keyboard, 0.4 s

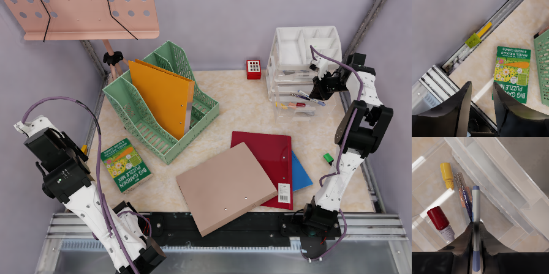R 397 823 663, -53 68 50, 68 -1 73, 9. L -424 650 313, -57 58 59, 72 0 70, 30. Camera 937, -4 87 50, 100 4 0

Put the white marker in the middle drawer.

R> a1 f1 s1 z14 L> x1
